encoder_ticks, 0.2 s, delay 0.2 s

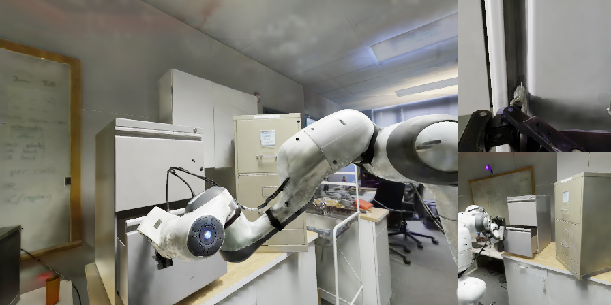R joints 20 10 15 -111 -106 145 27, 659 371 441, 95 4 -31, -31 0 -95, 82. Camera 38 527 682, 80 -60 5, -59 -80 -4
2279,2167,2223,791,846,3702,2355,82

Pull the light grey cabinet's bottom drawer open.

2310,2020,2255,572,889,3673,2417,82
